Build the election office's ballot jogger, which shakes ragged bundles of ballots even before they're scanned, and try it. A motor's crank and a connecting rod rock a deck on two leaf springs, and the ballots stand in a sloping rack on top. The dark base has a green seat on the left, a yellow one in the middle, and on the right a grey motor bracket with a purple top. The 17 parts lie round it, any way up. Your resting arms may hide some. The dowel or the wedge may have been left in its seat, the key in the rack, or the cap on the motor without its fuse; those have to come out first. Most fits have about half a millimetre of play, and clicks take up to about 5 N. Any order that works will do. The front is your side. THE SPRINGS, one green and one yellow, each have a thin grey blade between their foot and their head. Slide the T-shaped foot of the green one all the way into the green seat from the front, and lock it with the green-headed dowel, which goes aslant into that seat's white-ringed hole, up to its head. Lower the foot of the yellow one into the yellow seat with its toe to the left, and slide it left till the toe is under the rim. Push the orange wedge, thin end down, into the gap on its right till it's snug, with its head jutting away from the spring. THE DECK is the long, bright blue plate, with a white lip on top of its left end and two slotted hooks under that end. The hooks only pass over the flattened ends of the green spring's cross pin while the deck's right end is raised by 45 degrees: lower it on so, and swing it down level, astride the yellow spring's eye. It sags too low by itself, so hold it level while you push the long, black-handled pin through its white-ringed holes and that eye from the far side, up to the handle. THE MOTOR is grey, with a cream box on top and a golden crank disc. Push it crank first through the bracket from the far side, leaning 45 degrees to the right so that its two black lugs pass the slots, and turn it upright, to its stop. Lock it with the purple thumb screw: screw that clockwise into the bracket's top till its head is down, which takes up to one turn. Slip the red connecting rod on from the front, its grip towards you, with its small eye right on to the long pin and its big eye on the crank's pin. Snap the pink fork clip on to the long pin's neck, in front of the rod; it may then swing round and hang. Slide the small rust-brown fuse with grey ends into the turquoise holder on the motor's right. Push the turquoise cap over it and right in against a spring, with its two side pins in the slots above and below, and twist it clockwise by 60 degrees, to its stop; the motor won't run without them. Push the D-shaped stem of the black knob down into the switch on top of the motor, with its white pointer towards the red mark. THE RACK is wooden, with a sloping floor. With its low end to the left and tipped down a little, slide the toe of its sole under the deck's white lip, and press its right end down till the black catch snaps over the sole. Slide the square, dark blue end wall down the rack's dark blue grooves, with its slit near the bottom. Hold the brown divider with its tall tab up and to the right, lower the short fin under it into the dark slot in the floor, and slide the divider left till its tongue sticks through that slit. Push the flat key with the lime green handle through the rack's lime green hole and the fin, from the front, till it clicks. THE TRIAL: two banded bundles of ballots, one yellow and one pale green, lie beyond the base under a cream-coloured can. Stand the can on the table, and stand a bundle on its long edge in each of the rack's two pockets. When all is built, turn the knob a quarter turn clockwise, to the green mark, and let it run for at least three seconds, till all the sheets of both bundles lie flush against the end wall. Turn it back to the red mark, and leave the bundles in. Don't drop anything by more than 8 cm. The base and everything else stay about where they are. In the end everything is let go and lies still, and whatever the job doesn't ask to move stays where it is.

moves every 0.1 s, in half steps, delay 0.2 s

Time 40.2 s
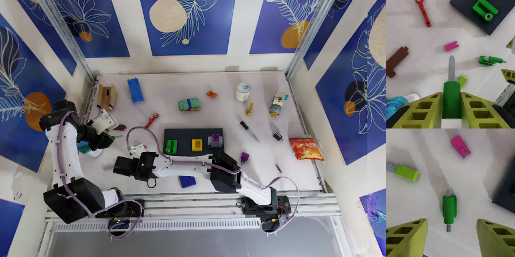C560 R442716329478586545589499546049 L414686345534590527564499423016

R484546501
R487554500
R489560499495498497500
R491564500494500495500
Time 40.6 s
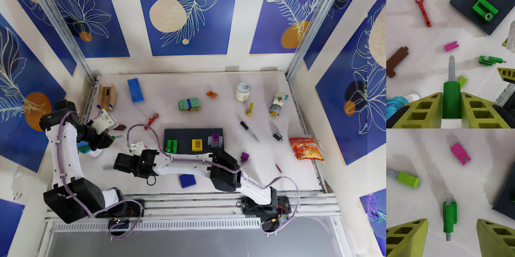C560 R441716331475585546589501546049 L414686345534590527564499423016

R494566499494500493500
R495562497494498493500
R493552497495498496500
R493544497
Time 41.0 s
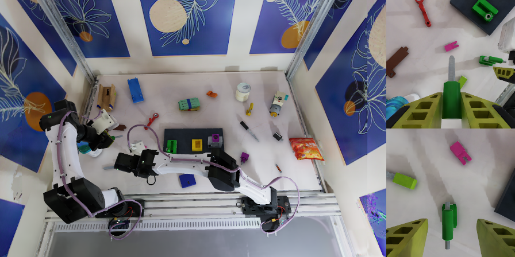C560 R441719332476586545589501545049 L414686345534590527564499423016

R494544495
R494544495495500497500
R496546494495500496500
R496546494495500496500
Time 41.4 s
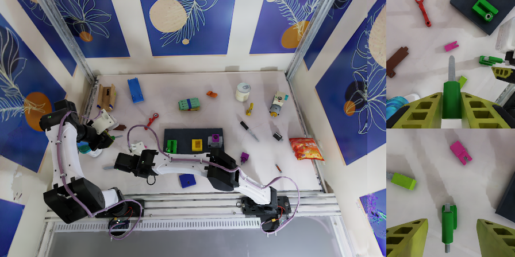C560 R440719332476586545589501546049 L414686345534590527564499423016

R496540494495500496500
R498528495
R500512496
hold
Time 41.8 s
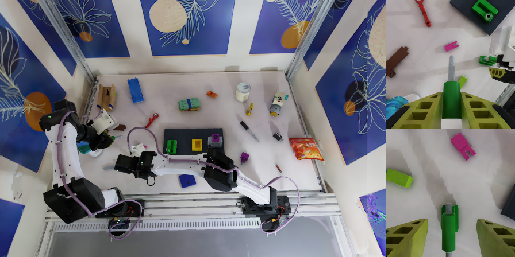C560 R440724332478587544589499546049 L414686345534590527564499423016

hold
R500494500
R500494500
R500494500
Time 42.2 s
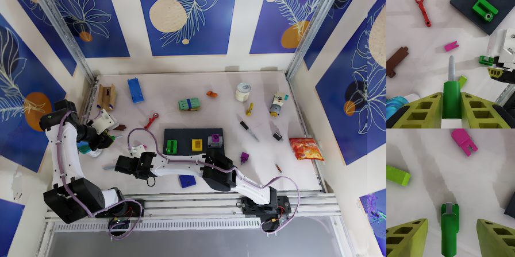C560 R440726331478587543589499546049 L414686345534590527564499423016

R500494500
R500494500
R500494500
R500494500
R500494500
R500494500499500502460
R500494500499500502460
R500494500499500502470
R500496500499500502487
R500496500499500502488
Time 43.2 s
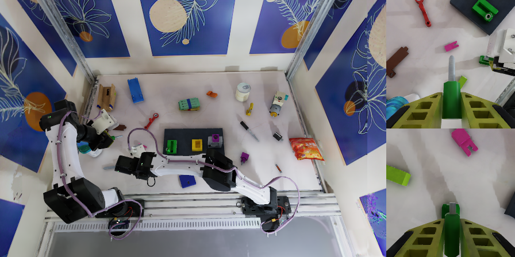C560 R440726331478587543589499546012 L414686345534590527564499423016

R500494500499500502488
R500494500
R500494500
R500494500
R500494500
R500496500
R500496500
R500496500
R500496500
R500496500
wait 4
R505490498502500496490
R512484497501500494490
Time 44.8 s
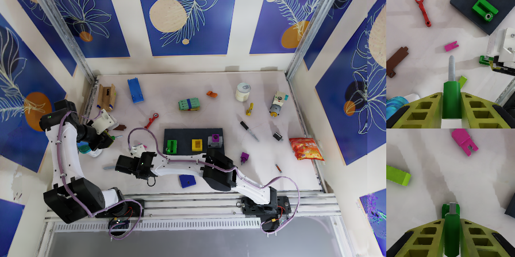C560 R440726331478588543589500546012 L414686345534590527564499423016

R524466500499508493490
R533446505499514493490
R553428514500528496490
R568416524502540501490
R586426534505550503490
R597444542510556502490
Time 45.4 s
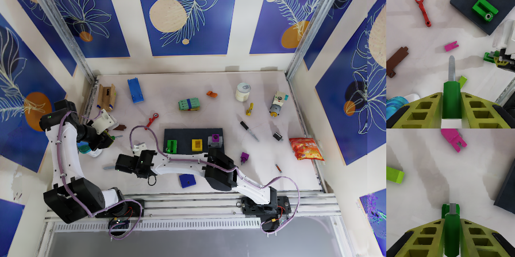C560 R444722331483589542592499540012 L414686345534590527564499423016

R583474535511544496490
R578504531509536491490
R569520526510530489490
R569522526510528489490
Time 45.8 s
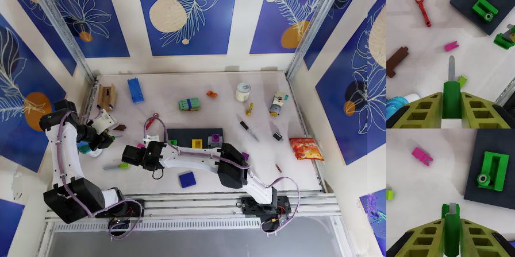C560 R454713335488588545598504518012 L414686345534590527564499423016

R548506525512522494490
R534498527512516497490
R526496525512510497490
R524500525511508496490
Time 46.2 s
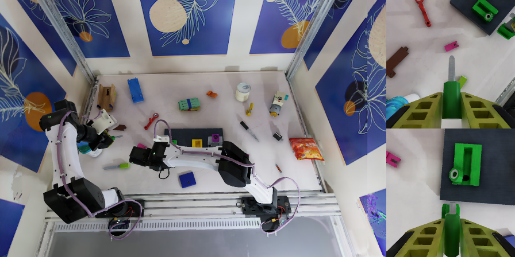C560 R464718337498589545600499506012 L414686345534590527564499423016

R519502525511506496490
R514502527511504496490
R508502526511502496490
R506502525511500496490
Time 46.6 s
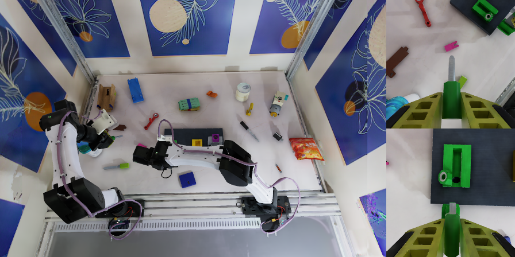C560 R467720338501589545600498502012 L414686345534590527564499423016

R507502523510500494490
R510504520510500494490
R509502518510500494490
R507502517510498494490
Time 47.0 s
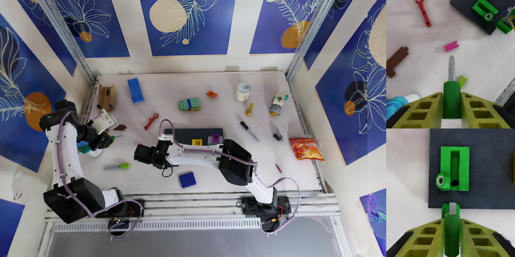C560 R467721340501589545600499501012 L414686345534590527564499423016

R507498517510498494490
R506496516510498494490
R507496514510498494490
R507496514510498494490
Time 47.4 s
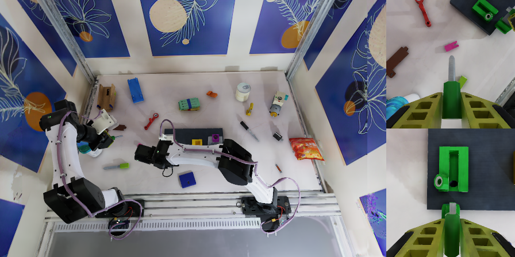C560 R468721340501589545600499500012 L414686345534590527564499423016

R505496513508498493490
R505498509505498494490
R504500506503498495490
hold
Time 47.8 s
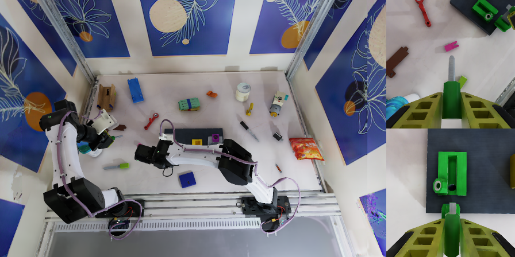C560 R468721341502588548600498500012 L414686345534590527564499423016

hold
hold
hold
hold
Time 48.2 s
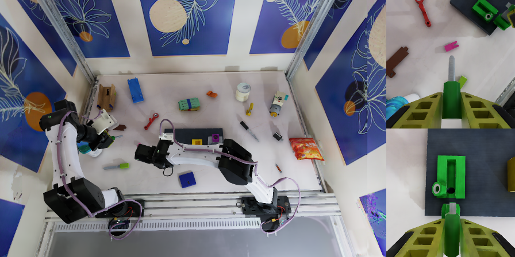C560 R469720342502587549600497501012 L414686345534590527564499423016

hold
R499504497
R501506498
R504508497
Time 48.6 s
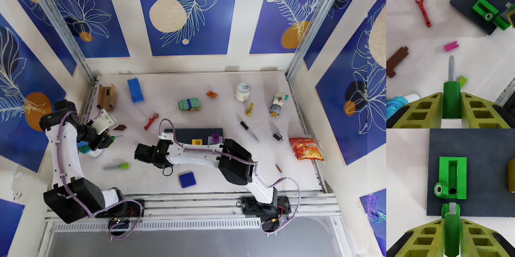C560 R468720342502587550600497501012 L414686345534590527564499423016

R504510495
R506512496
R504510497
R502508496
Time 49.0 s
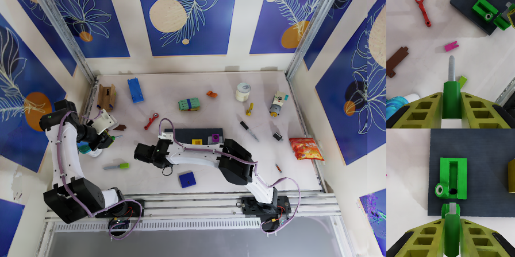C560 R468719342502587550600497501012 L414686345534590527564499423016

R501506498
hold
hold
hold
